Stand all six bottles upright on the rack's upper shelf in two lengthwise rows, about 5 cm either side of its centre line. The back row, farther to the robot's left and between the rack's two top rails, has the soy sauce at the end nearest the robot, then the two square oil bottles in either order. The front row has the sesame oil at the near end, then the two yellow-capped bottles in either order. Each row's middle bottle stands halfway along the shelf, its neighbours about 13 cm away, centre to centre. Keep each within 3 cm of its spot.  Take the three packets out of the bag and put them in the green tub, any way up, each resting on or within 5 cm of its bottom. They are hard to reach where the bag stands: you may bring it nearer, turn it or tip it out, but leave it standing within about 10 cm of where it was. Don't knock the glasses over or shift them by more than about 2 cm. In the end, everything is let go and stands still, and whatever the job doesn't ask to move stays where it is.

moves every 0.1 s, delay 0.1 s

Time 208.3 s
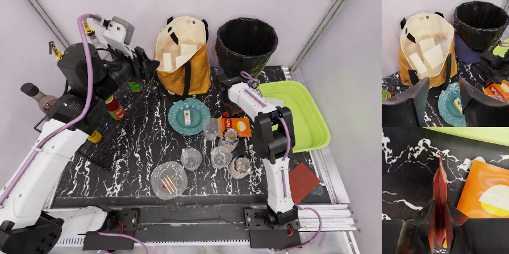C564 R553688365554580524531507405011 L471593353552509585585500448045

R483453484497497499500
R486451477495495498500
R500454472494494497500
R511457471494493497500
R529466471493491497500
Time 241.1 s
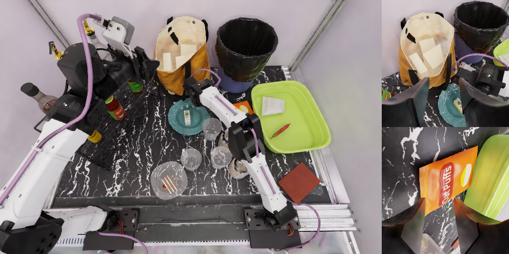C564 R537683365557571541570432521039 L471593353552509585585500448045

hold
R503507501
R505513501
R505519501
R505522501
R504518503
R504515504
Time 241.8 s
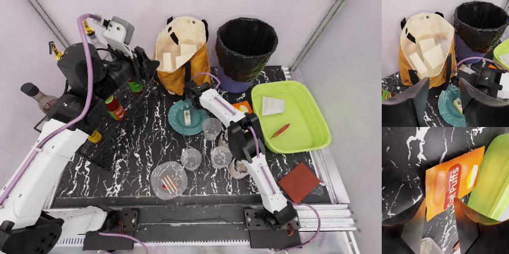C564 R538687364558571541570431521039 L471593353552509585585500448045

R503511504
R503508503
R504505503
R506505502
R509505501499499497500
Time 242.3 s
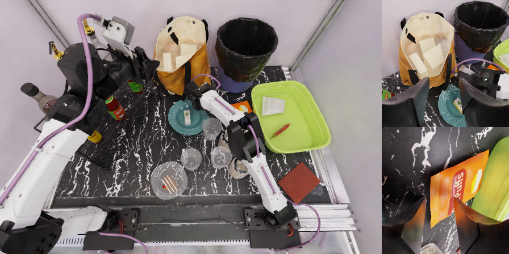C564 R538690365557571542570432520039 L471593353552509585585500448045

R510504501499500496500
R511504501499500496500
R511504502500500496500
R509504502500500495500
R508503501500499495500
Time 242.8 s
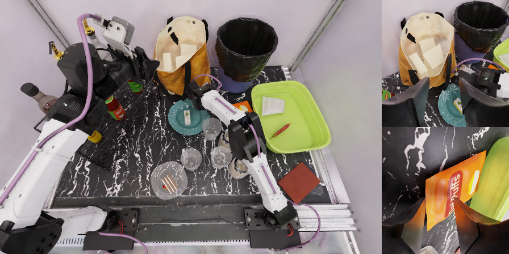C564 R540690366559569542569430520039 L471593353552509585585500448045

R506500501500500494500
R506498500500500492500
R506494500501500490500
R506491501502500488500
R507491500501500486500
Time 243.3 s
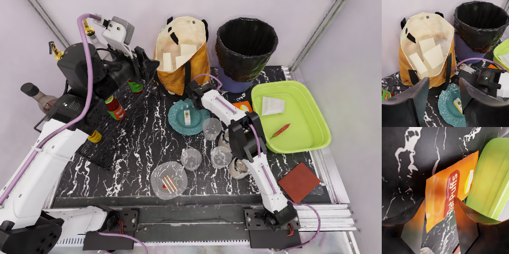C564 R541687367561566544566427518039 L471593353552509585585500448045

R505492498501500484500
R504495497501500482500
R504500496500500481500
R505505495499500481500
R507505496498501482500
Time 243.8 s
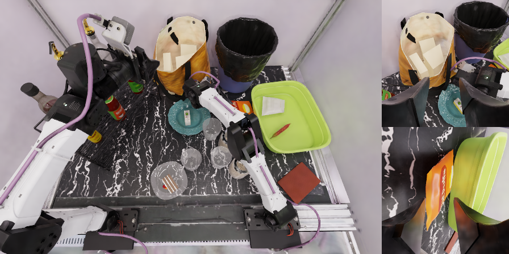C564 R542678368569554548556418513039 L471593353552509585585500448045

R507505496498501485500
R507506497498501487500
R506511496497500490500
R504513496497500492500
R502516497497500493500
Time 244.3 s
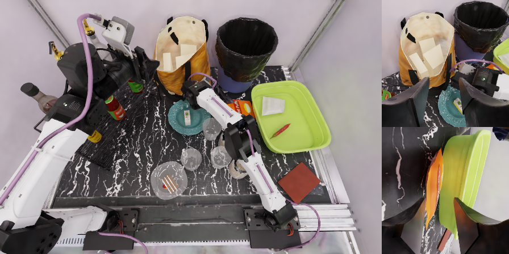C564 R544675368574547548547413511039 L471593353552509585585500448045

R502516497497500494500
R502517497497500494500
R502517497497500494500
R501517497497500495500
R500514497497500497500
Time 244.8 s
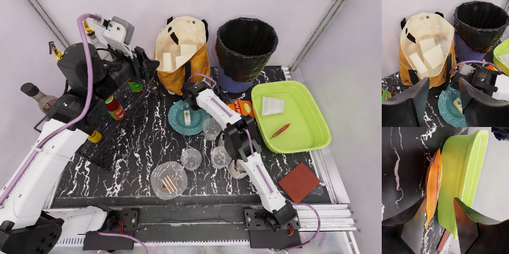C564 R544676368576544548544411512039 L471593353552509585585500448045

R500507498
hold
R500496500
R500496500
R500496500
R500497500
R500497500
R500497500
R500496501
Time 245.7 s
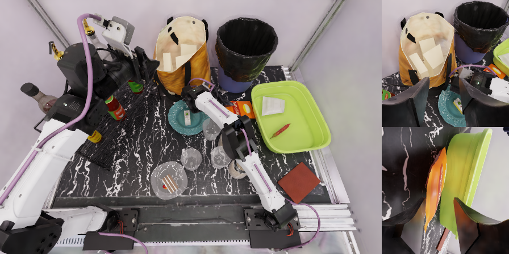C564 R544680367577543547542410514039 L471593353552509585585500448045

R500496501
R499496501
R500496501
R499496501
R499496501
R499496501
R499496501
R500496501
R500496501
R499498501
hold
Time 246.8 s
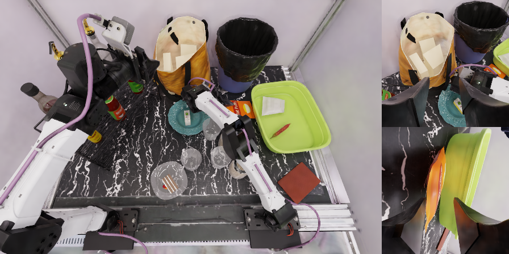C564 R544679368577543547542410513039 L471593353552509585585500448045

R500502500
R500502500
R502503500
R504504501
R507506501
R510506502
R512505502
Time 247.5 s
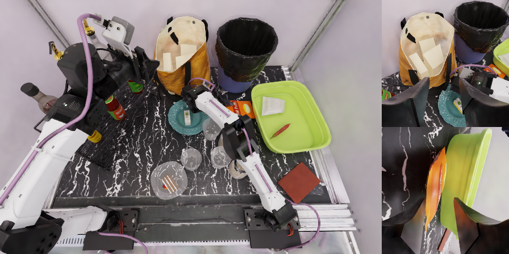C564 R544680367577543547543411513039 L471593353552509585585500448045

R515504504
R517504505
R516505505
R514505505
R513505504
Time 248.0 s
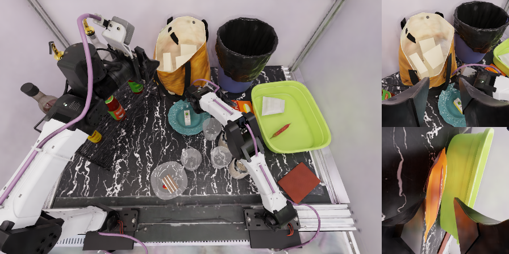C564 R548682368577544547543411513039 L471593353552509585585500448045

R509503503
R507502502
R505500502
R505501501
R505501500
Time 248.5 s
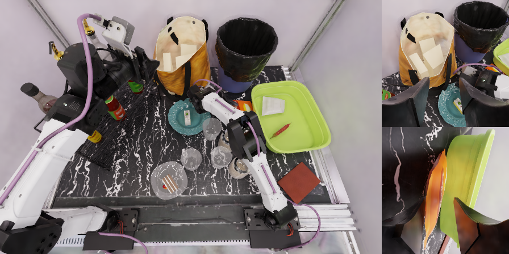C564 R550682369576543548543411513039 L471593353552509585585500448045

R505501500
R504501500
R504500500
R502500500
hold
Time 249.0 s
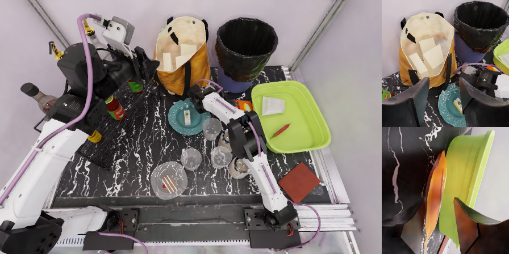C564 R551683369576543548542410514039 L471593353552509585585500448045

hold
hold
hold
R499501499500500500488
R498502500500500500488
R498503500500500500479
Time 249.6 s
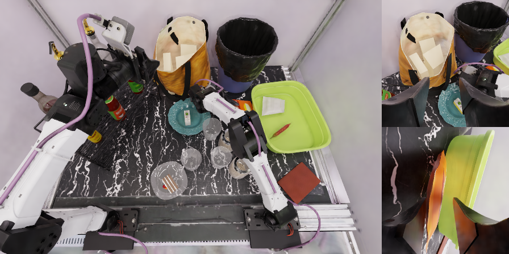C564 R551683369577543547542410514033 L471593353552509585585500448045

R497504499500500500487
R497504500500500500484
R497504500500500500490
R497504500500500500492
R497504500500500500494
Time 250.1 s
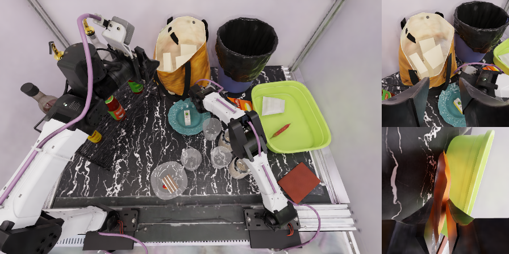C564 R551683369577543547542410514015 L471593353552509585585500448045

R497504500500500500495
R498504500500500500495
R498504500500500500504
R499504500
R499504500
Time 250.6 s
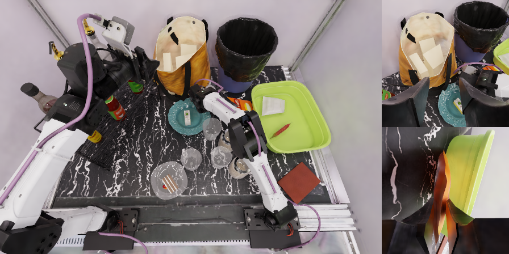C564 R551682369577544547543411514015 L471593353552509585585500448045

R500504500
R501505500
R501505499
R501505499
R500505499
R501505499
R501504499
R501504499
R500503499
R500503499
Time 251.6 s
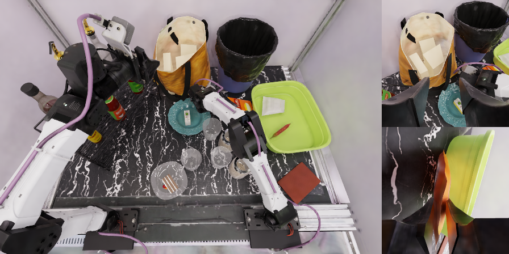C564 R551682369577544547543411513015 L471593353552509585585500448045

R501503499
R500502499
R500502499
R500502499
R500502499
R500502499
R500502499
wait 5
R497498499
R493496498
R486487497499499504500
R480478496498498506500
